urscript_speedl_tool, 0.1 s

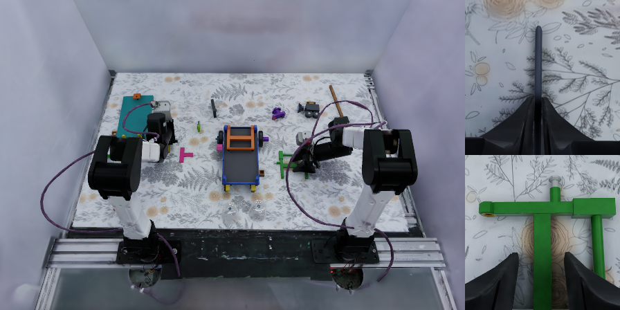R 216 915 495, -87 50 2, 3 1 100, 37. L -253 914 638, -4 52 85, 100 0 4, 5. Camera 937, -1 86 50, 100 1 0

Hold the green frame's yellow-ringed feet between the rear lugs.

speedl(in_tool([-0.004, -0.008, 0.005, 0.00, 0.01, 0.04]), a=5) # right
rq_move(255) # right
speedl(in_tool([0.000, 0.000, 0.000, 0.00, 0.00, 0.00]), a=5) # left
rq_move(255) # left
